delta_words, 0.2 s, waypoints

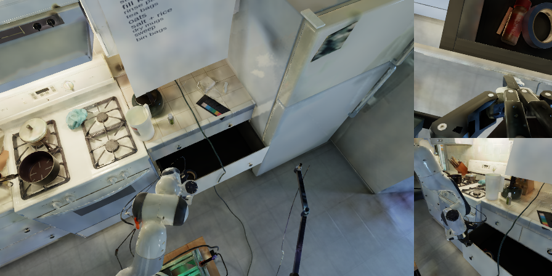R -153 1679 482, -20 96 21, 76 1 65, 0. Camera 1436, 0 89 46, 100 0 0

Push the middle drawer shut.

R left 9 down 7 away 49 tipaway 4 cw 2 tipleft 2 open 1
